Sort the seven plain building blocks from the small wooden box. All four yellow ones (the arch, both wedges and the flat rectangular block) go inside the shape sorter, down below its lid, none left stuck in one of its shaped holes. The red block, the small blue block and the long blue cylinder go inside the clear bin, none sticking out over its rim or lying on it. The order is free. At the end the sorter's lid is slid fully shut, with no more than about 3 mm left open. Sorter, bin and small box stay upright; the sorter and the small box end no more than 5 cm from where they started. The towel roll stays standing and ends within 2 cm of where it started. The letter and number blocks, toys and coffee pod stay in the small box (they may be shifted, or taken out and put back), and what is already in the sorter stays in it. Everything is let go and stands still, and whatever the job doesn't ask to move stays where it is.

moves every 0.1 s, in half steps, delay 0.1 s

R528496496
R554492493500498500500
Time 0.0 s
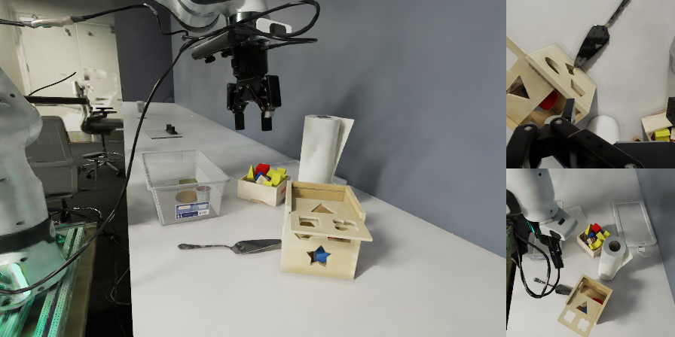C518 R497522387509599490438513577088e376438364

R583486491501484502500
R605484489502472506500
R615488488504460507460
R618492489505454511460
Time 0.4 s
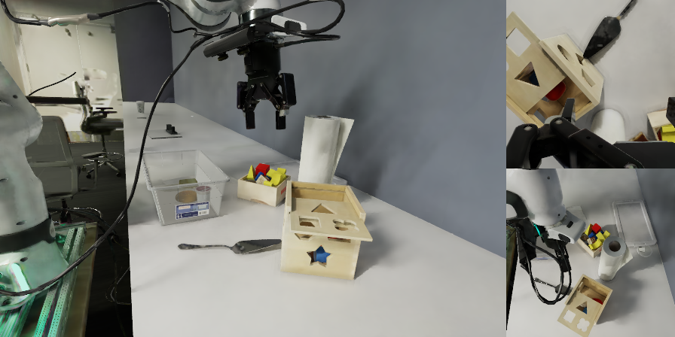C518 R507520385510599491430513571086e384439366

R615506486505450511460
R610516483504446513460
R596534481504446513465
R585548478504444513475
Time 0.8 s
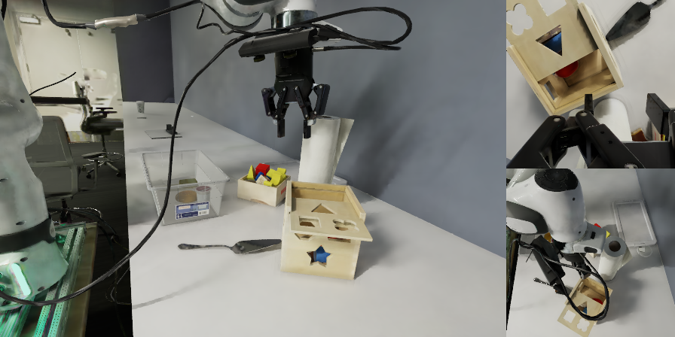C518 R521523382507600495414509551046e397441370

R571558478504448513484
R557556480505454511494
R548548484504462507500
R535528492505474505500
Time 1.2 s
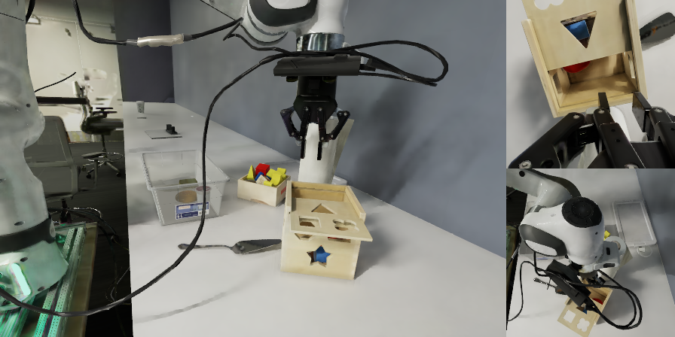C518 R528533379502600497405503530030e408445373

R530520498504480501500
R527516499504482501500
R525516499504484501500
R523516500504486501500
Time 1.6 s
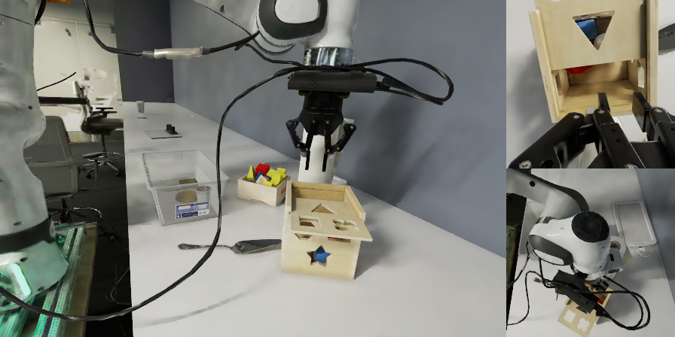C518 R530537378500600498403501522030e412446374

R523516500504488499500
R523514500506488498500
R523514500506488498500
R521514500506488498500
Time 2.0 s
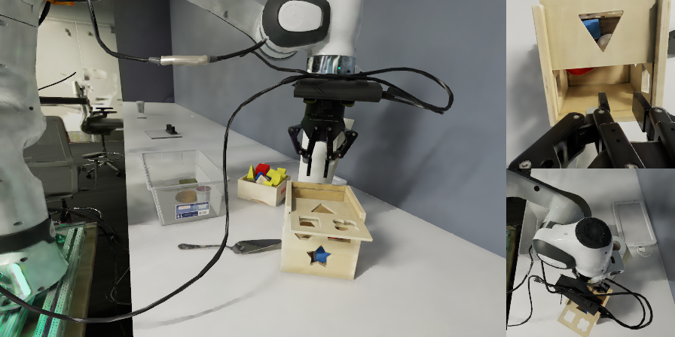C518 R531540377499600498401499517030e414447374

R519508501504492499500
R518502503504494499500
R518498503504496499500
R518496503503496497500
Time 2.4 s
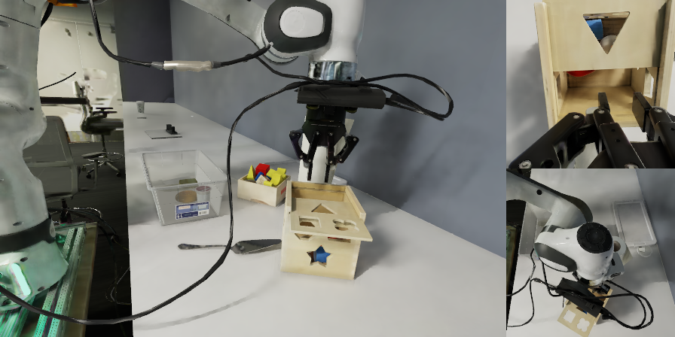C518 R531542377499600498401499514030e415448374

R516494504
R516496504
R513496502
R509498502
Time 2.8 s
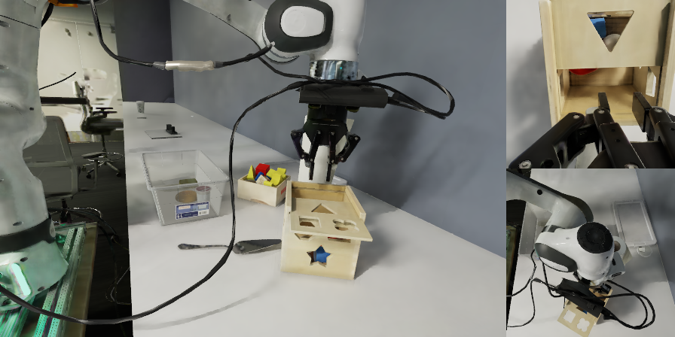C518 R532541377500600499401500513030e415448374

R507500502
hold
hold
hold
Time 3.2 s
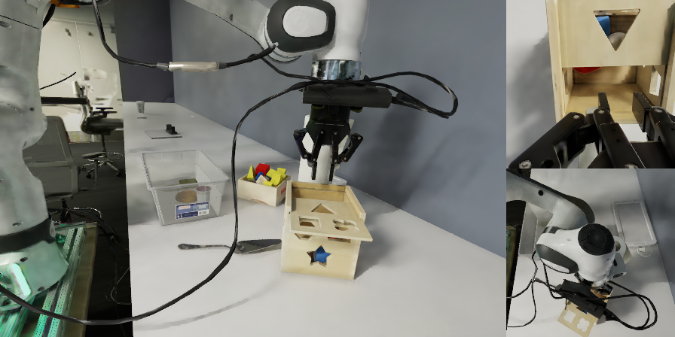C518 R534541377500600499401500513030e416449374

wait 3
R497522497
R496544493
R496560493
R491570492
R489558482
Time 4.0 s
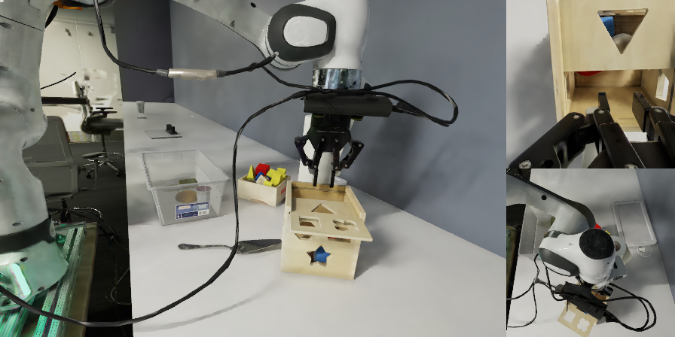C518 R534546376500600499401500513030e417449374

R486542473
R483522463
R481508455
R481502455
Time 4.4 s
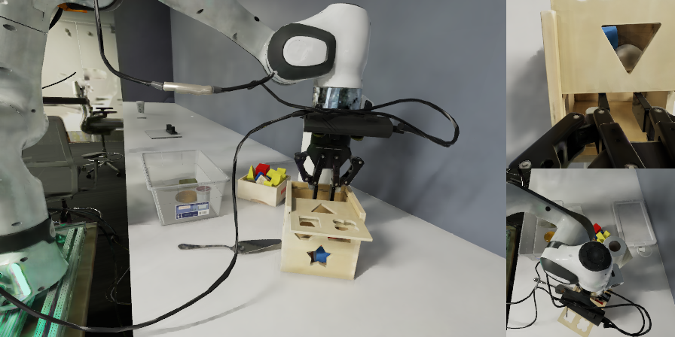C518 R534552372500600499401500513030e419451374

R480500458
R479500462
R478500475
R477498479
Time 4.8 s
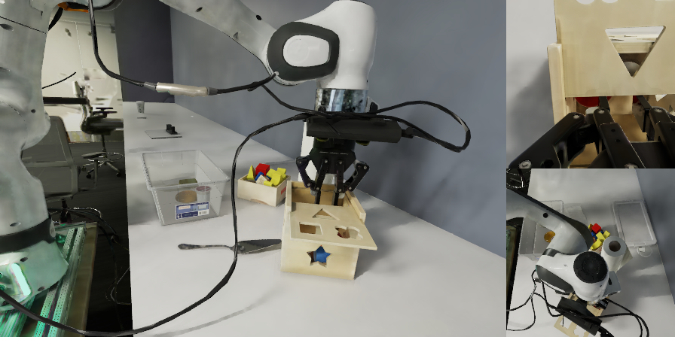C518 R534553366500600499401500513030e420451372

R478498481
R477496479
R477496477
R476496476
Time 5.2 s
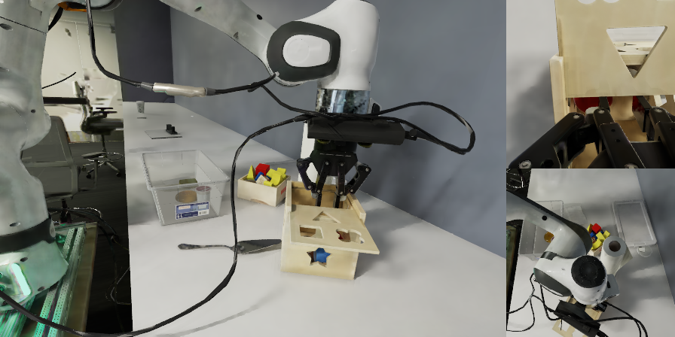C518 R534553364500600499401500513030e420451372

R476496480
R475496486
R477496492
R476496496
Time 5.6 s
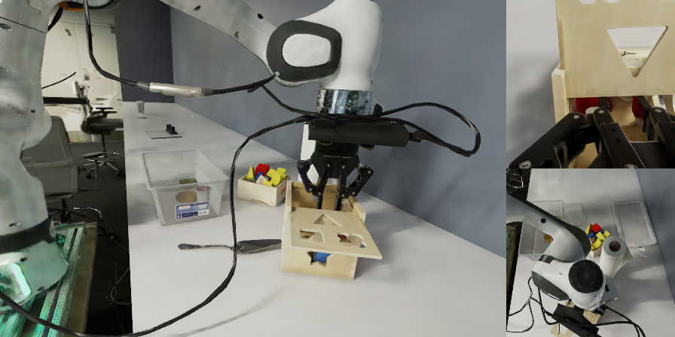C518 R534553362500600499401500513030e419451371

R477496498
R477496498
R479496498
R485496500
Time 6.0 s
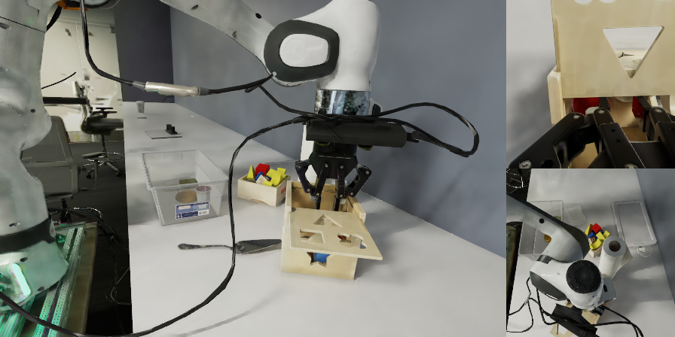C518 R532553361500600499401500513030e418450371

R492496502
R497498503
hold
R504502501
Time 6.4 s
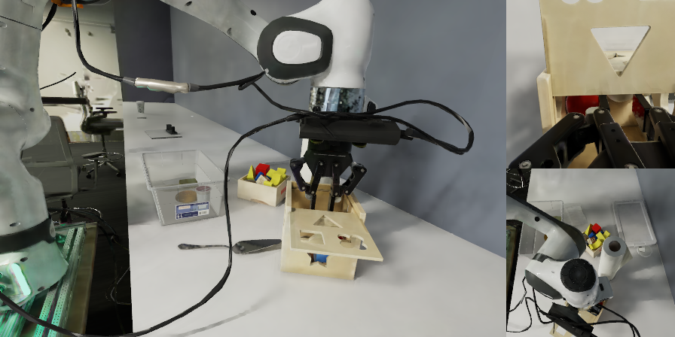C518 R530552361500600500401500513030e416449371

R504502501
R506502498
R506502498
R506502498
R506502498
R506502498
R506502498
R505474505
R507446510
R505420517
R496402524
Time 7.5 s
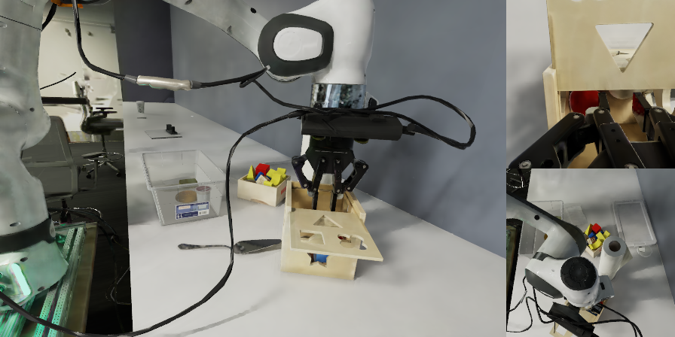C518 R532548362501600500401501512030e415448371

R477402538
R462410548499504504500
R444428560497508505500
R436444566493510506500
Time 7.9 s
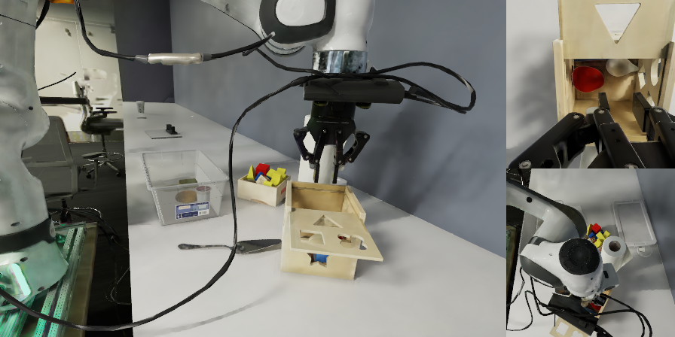C518 R531536369502600502401501511030e411446371

R426458569491512507500
R418468569490512507500
R413476566490512507500
R412478563490514507500
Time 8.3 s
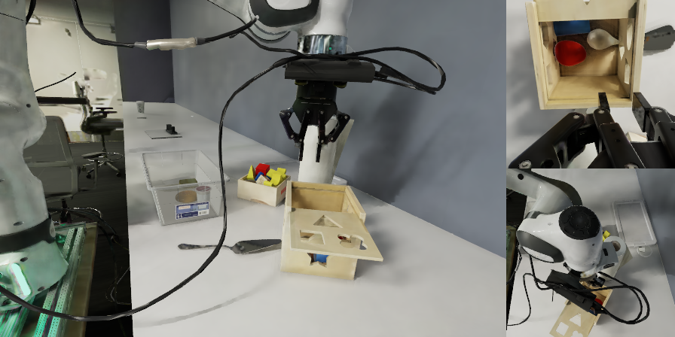C518 R524531382500600501401499515030e405444372

R411482561489514505521
R413484560489514505521
R416486563489514505519
R421488566489514505509
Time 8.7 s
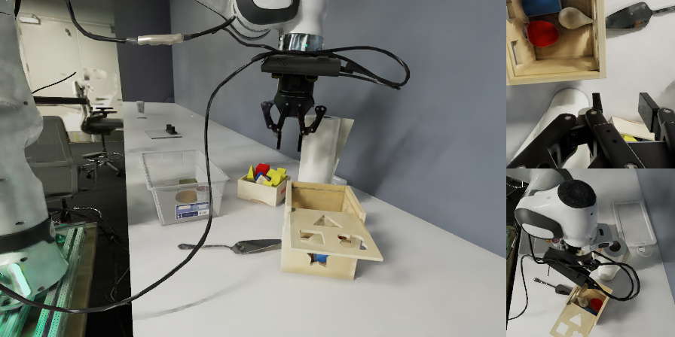C518 R516529392498600500402498519046e400442372

R428490568487514504500
R436494568487514504500
R443498570487514504500
R451500570487514504500
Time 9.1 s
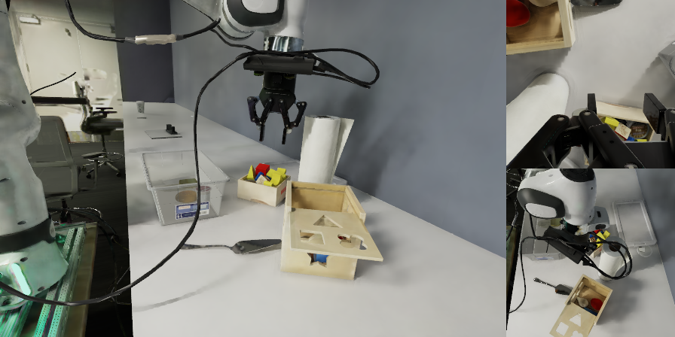C518 R507529407495600499403496524050e397441374

R460504572487514504500
R469506573487516504500
R482510574485516504500
R493514577485514504500
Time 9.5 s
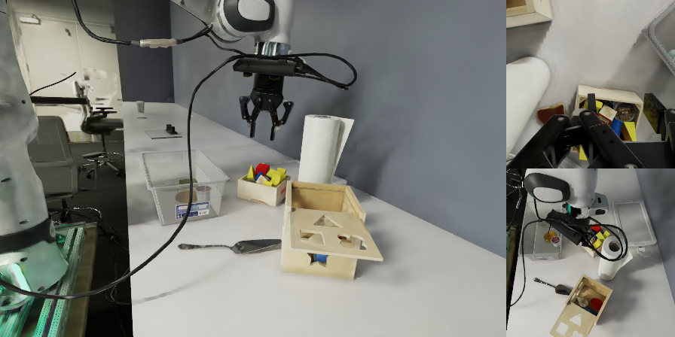C518 R501530421494600498405494529050e398441377

R506514579485514504500
R515516581485514504500
R521518581485514504500
R524520583487514504500
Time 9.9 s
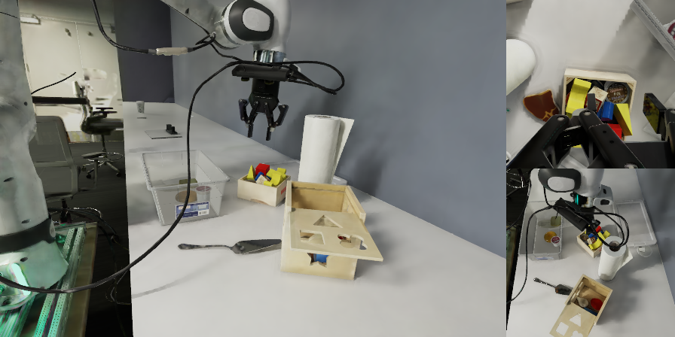C518 R501533433492600496406494533050e402443381

R528522584487514504500
R528524584487514504500
R528526584487512504500
R527530582488512503500
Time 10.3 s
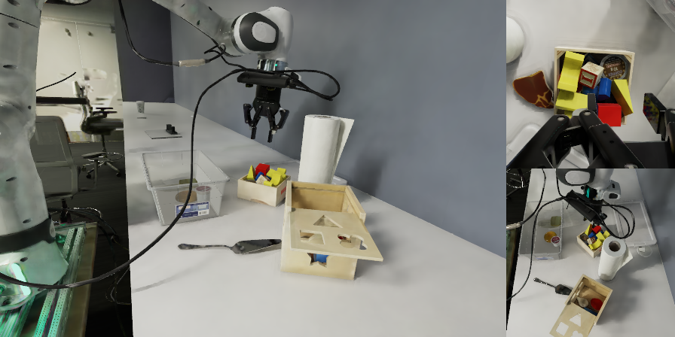C518 R504538448490599494408493538050e410449389

R522520556490510501500
R520522548490508501500
R518520541490506501500
R517520539492506500500
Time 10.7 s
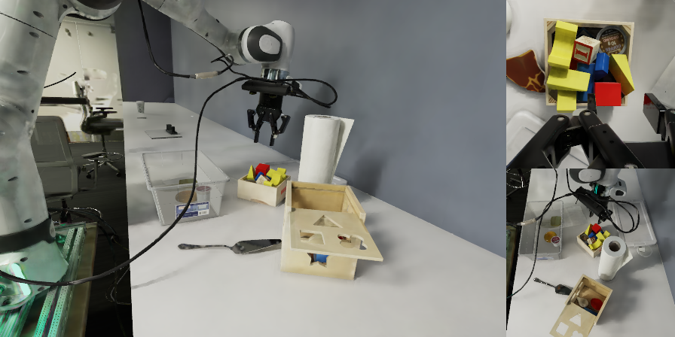C518 R506543457489599493408493539050e416454395

R514514527492506500500
R510516520492506500500
R508516512492506500500
R507516509492506500500
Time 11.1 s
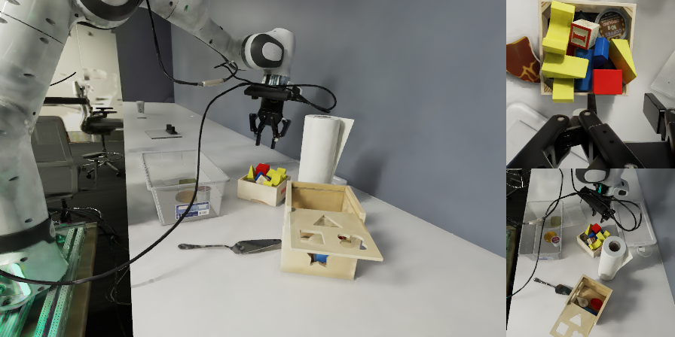C518 R507546461489599493408492539050e419457398

R506516507492506500500
R506514507491504498500
R507512509493504498500
R507512509493504498500
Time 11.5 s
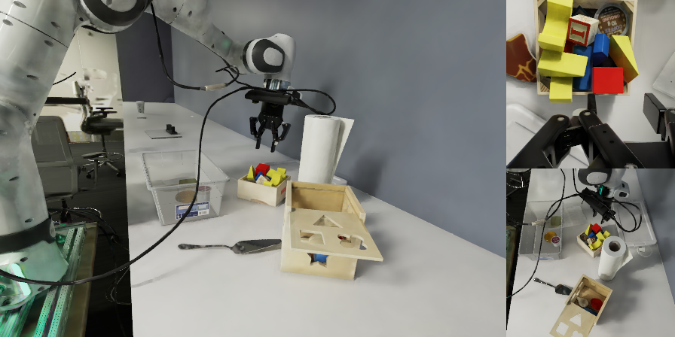C518 R507549463488599492408492539050e420459399

R509512508493506498500
R510508505495506497500
R511504503495506495500
R511500501495504495500
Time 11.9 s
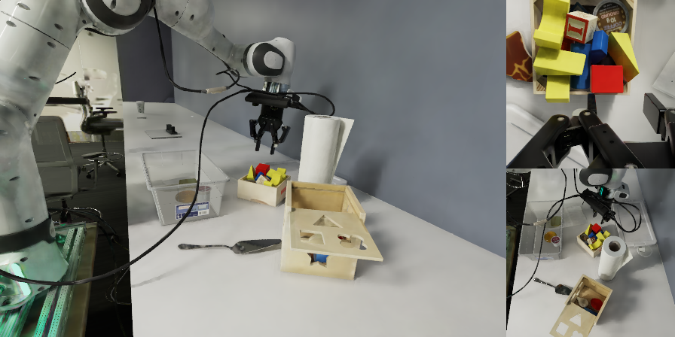C518 R507551464487599492409491539050e421460400

R509496502495504495500
R508496500495504495500
R508496500495504495500
R508498500495504497500
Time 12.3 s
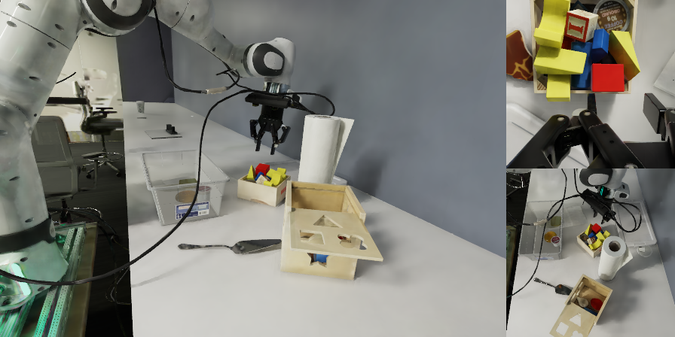C518 R508551464488599492409492540050e421460400

R506498498
R503500497
R500500494
R498500494
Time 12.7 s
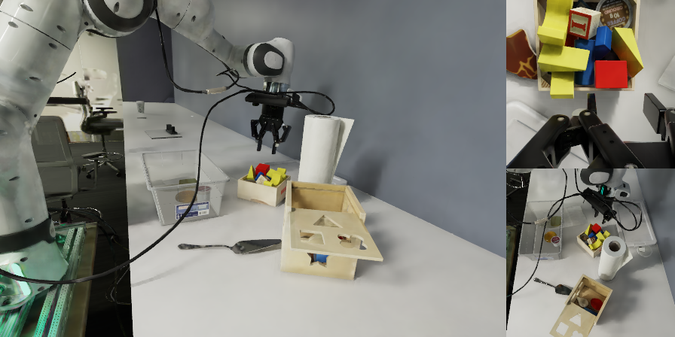C518 R509551464490599490409494541050e422460400

R496498495
R495498497
R496498499
hold
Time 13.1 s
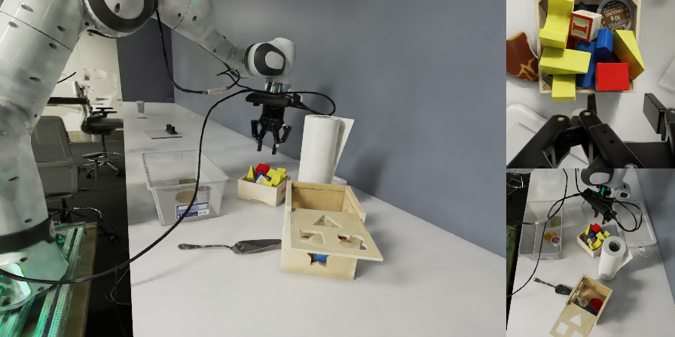C518 R509551464489599490409494542050e422461400

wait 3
R501520498501498504500
R503536495500498506500
R503542495500498506500
R501546498502496506500
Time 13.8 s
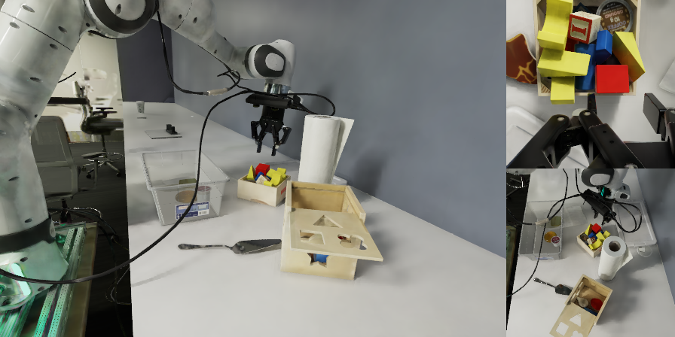C518 R508553463487599489410493542050e423461401

R500540500
R499532502504496501500
R499528504506496500500
R499526502506496498500
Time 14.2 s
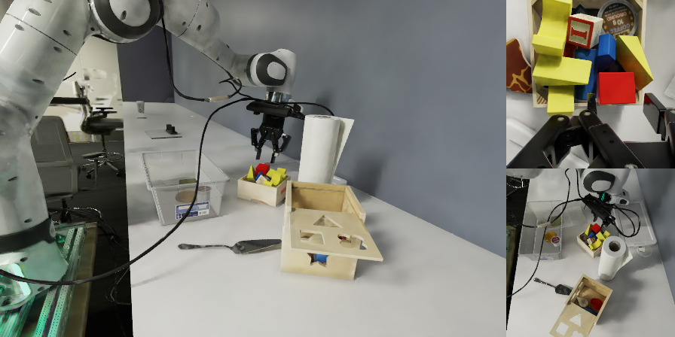C518 R508559462485598488410492542050e425463402

R496526501506496498500
R496526499506496498500
R496526499506496498500
R496522499506496498500
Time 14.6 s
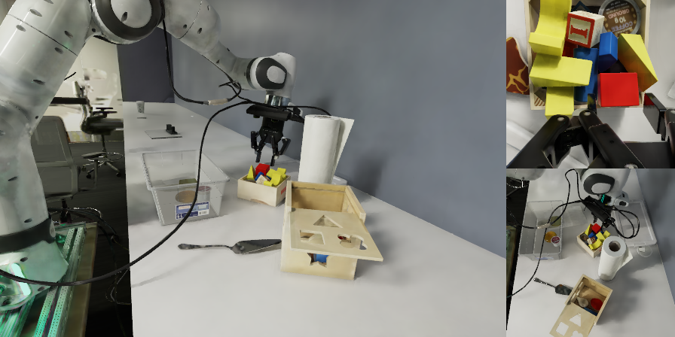C518 R508562462485598488410492542050e425464402

R496516499506496498500
R498512501506496498500
R498508501506496498500
R498508501506496498500
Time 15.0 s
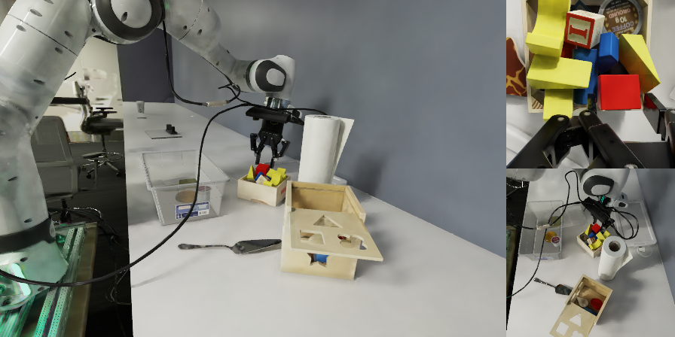C518 R508563462485598488410492542050e425464402

R498508501506496498500
R496506499
R493502498
R493496498
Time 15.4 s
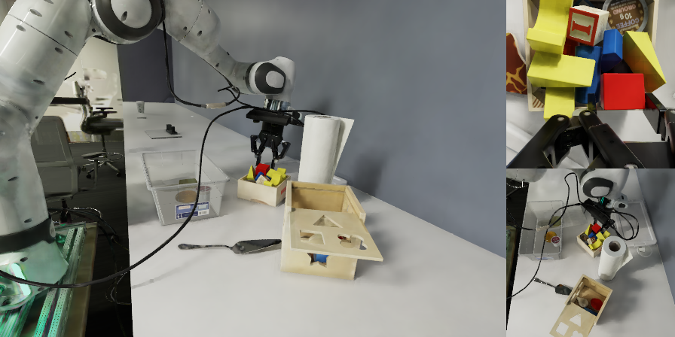C518 R508565462486598489409492541050e425464402

R494492500
R494492502
R496494501
hold
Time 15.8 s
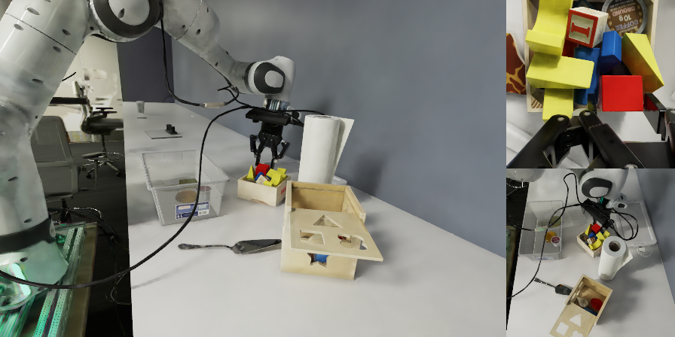C518 R507563462486599490409491540050e424463401

hold
hold
hold
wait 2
R502502501500500500460
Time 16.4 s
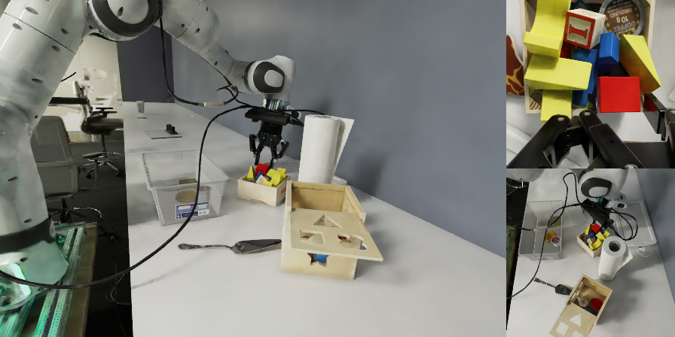C518 R507563462486598490409491540050e424462401

R502502501500500500460
R502502501500500500460
R502502501500500500462
R502502501500500500462
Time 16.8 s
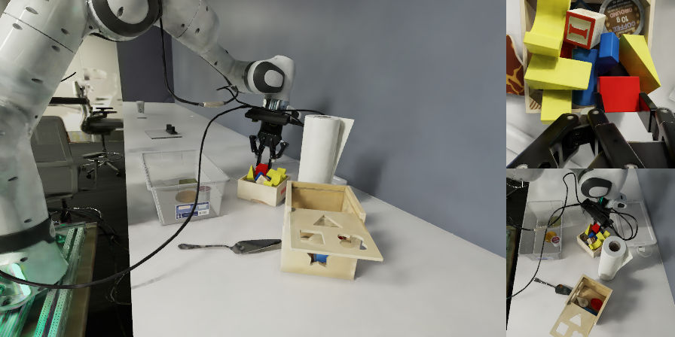C518 R507563462486599490409491540038e424462401

R502502501500500500462
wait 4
R502488501
R502472501
R502452501
R500434500
R495418497
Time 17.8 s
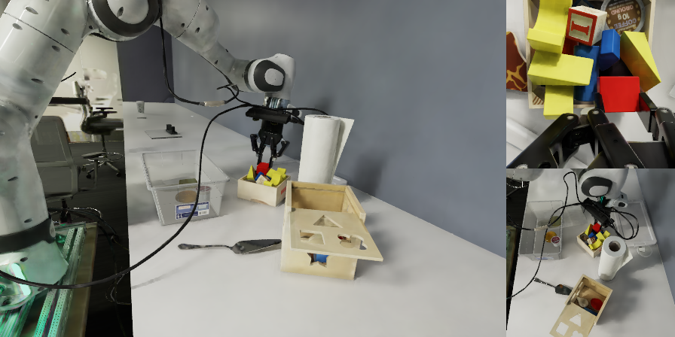C518 R508562463487599491409492540038e424462401

R492408494
R490426495
R490450495
R490474495
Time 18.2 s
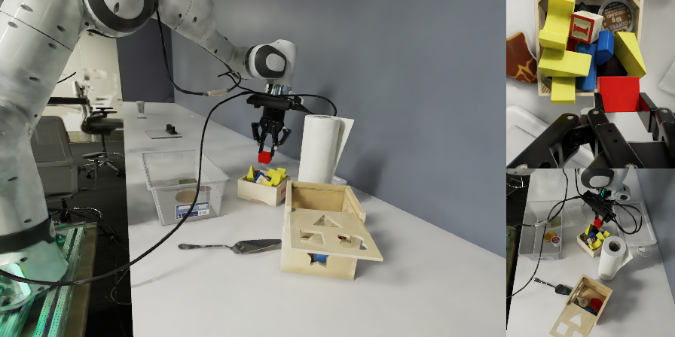C518 R509552463487599491409492540038e422461400

R490486493
R490488493
R493488496
R496490499
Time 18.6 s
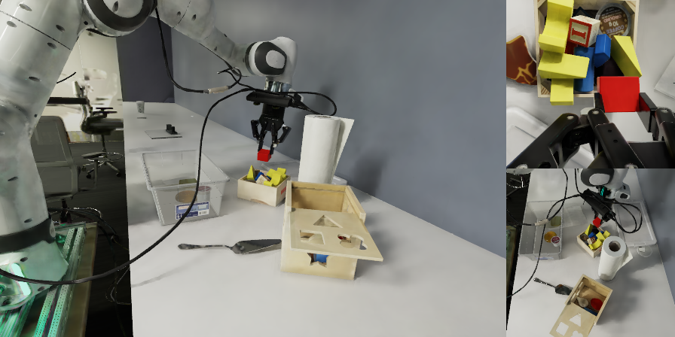C518 R508550462486599490409491540038e422460399

R498492501
R498496501
hold
hold
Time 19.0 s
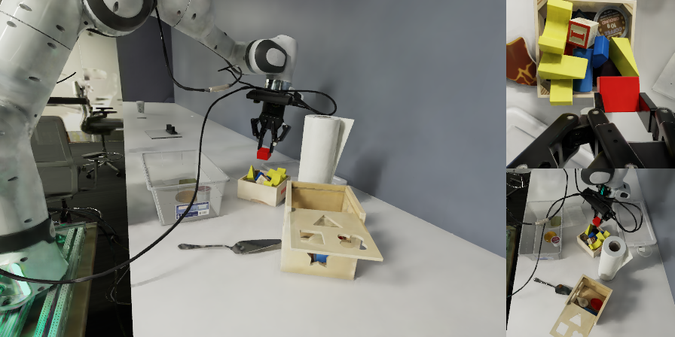C518 R508549462486598490409491540038e422460399

hold
R486478494
R472454489
R447446482
R426448475
R405466467
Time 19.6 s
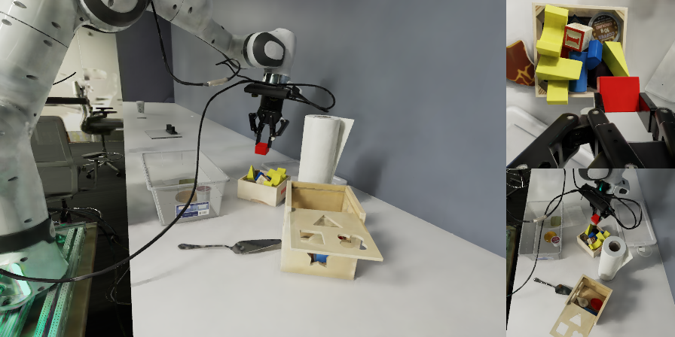C518 R505544462486598490409491540038e419457398

R395480461498504499490
R390494459497506497490
R391500460498506494490
R393506462500506494490
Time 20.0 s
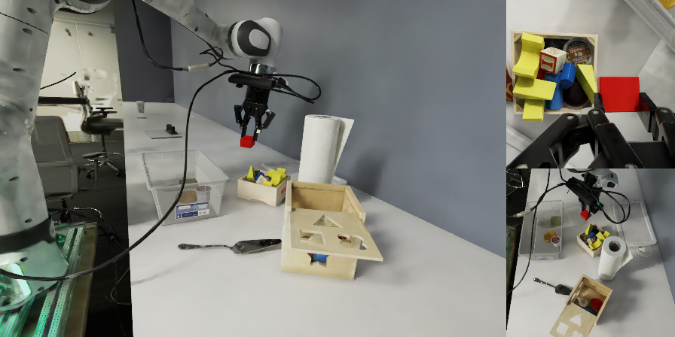C518 R492539458484598488408490539038e410450392

R395510459500506492490
R397514459502508491490
R397516461502508491490
R398520463502508491490
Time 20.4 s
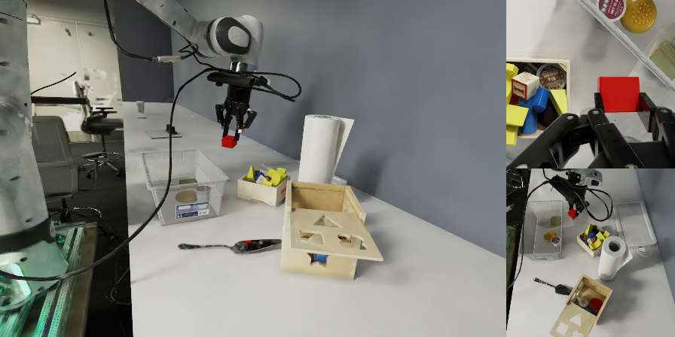C518 R477538453485598487408491539038e399444386

R398524465502508491490
R401530466502508491490
R403534467504508491490
R406540469504508493490
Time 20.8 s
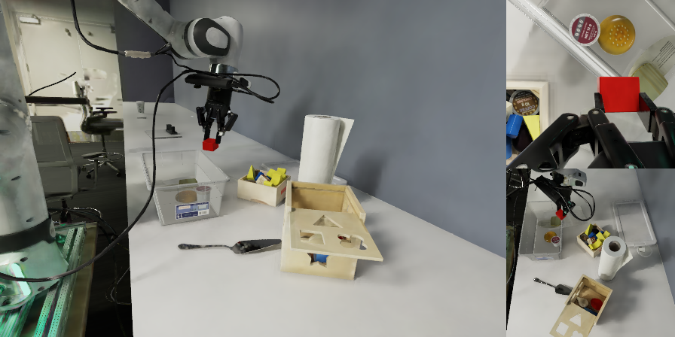C518 R461541448486598486408492539038e388440379

R408544470504506493490
R411550471504506491490
R414554475504506491490
R416558476504508491490
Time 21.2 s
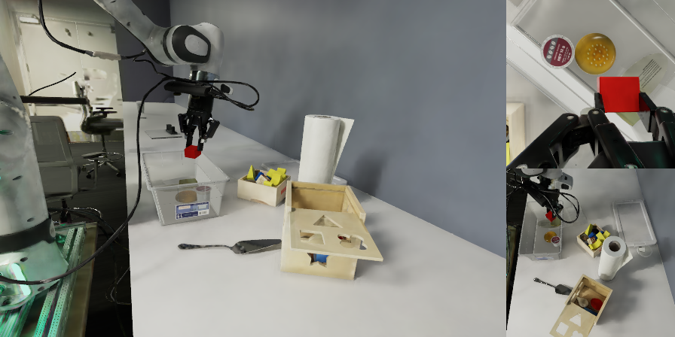C518 R450547445486598486408493539038e381438374

R419562477504508491490
R427568479504508493490
R434572481504506493490
R454554486504506493490
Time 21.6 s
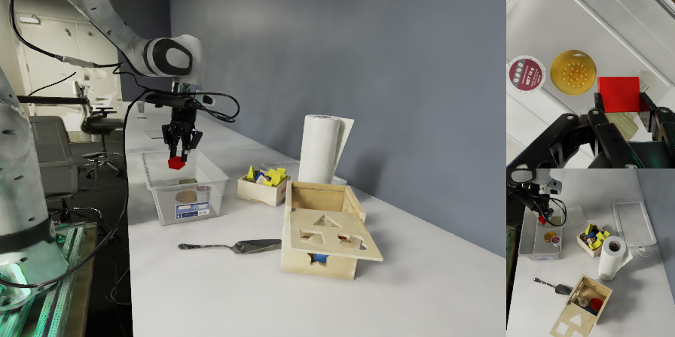C518 R437557442487598486408494540038e376438370

R470554490504506493490
R482550495504508493490
R485552498504508493490
R488544501503506495490
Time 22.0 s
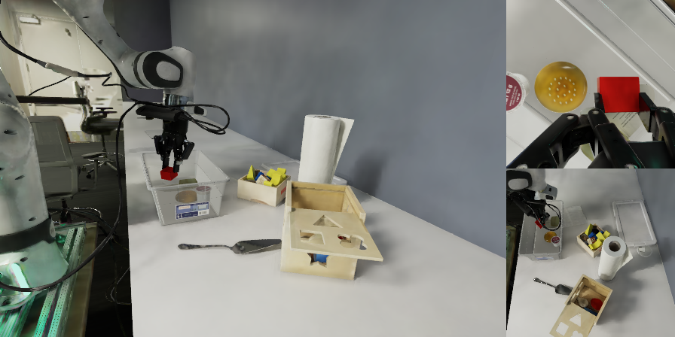C518 R433563440489598486409495540038e375438370

R493542504503506495490
R496538507503506497490
R500538508503506497490
R500536508503506497490
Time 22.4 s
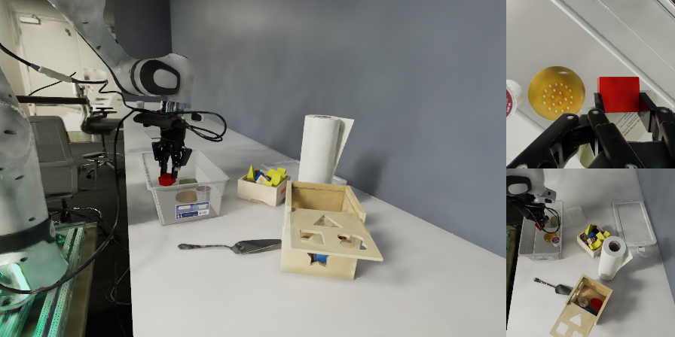C518 R432568440489598486409496540038e376438371

R500534508501506498490
R500532506501506496490
R500532506501504496490
R502526506503504495490
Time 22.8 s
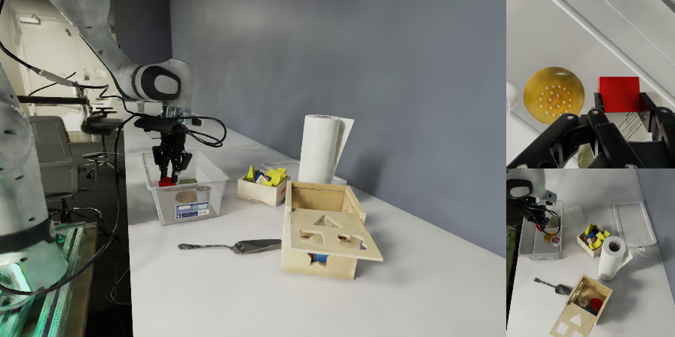C518 R432572440489598486409495541038e378438373

R502520506503504495490
R502514506503504495490
R501512504501504496490
R501512504501504496490
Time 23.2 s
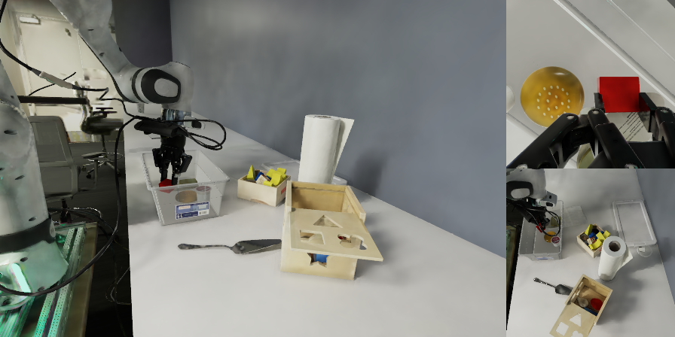C518 R432573440489598487409495541038e378438374

R501510504
R501508502
R502504499
hold
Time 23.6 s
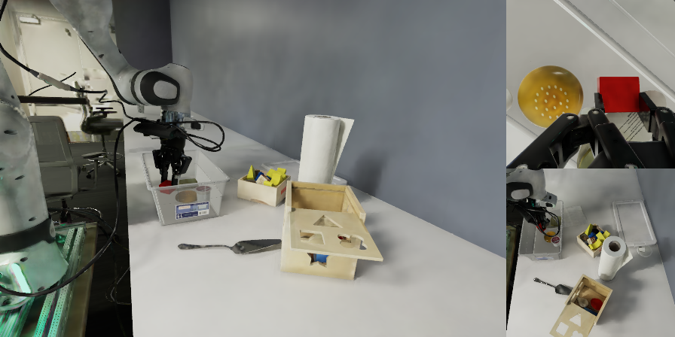C518 R432574441490599487410496543038e379438374

hold
hold
hold
hold
